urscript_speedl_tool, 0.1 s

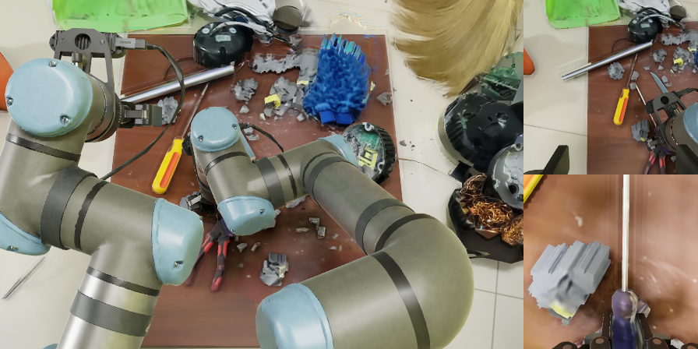R -71 1236 517, 1 100 0, 94 0 34, 22. L -208 842 495, 1 89 47, 100 1 -4, 87. Camera 1263, 0 90 43, 100 0 0

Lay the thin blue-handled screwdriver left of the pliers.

speedl(in_tool([-0.003, 0.000, -0.077, 0.00, 0.00, 0.00]), a=5) # right
rq_move(254) # right
speedl(in_tool([0.000, 0.000, 0.000, 0.00, 0.00, 0.00]), a=5) # left
rq_move(1) # left
